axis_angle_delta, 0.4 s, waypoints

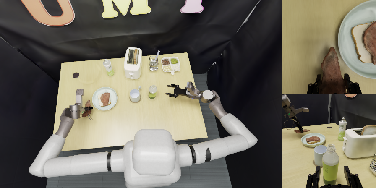R 426 -179 217, 34 92 -20, 94 -34 0, 53. L 387 439 71, 37 -2 -93, -5 -100 0, 51. Camera 29 38 1234, 35 -2 -94, -8 -100 -1

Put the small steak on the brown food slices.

right position: 0.0 0.0 0.0; gripper: 5.4
left position: 6.2 -10.1 0.5; rotation: -0.04 -0.08 1.00 4.7; gripper: 1.0
